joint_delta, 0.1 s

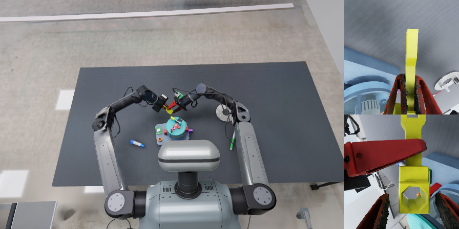R joints 28 171 -123 45 -59 26, 503 57 161, -26 79 -56, -11 -60 -80, 43. L joints -33 155 -100 -4 60 -98, 536 85 136, 7 -44 -89, 70 -62 36, 8. Camera 23 44 1189, 40 1 -92, -3 -100 -2

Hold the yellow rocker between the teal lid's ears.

R497503501498503502501 L500500500500500500492
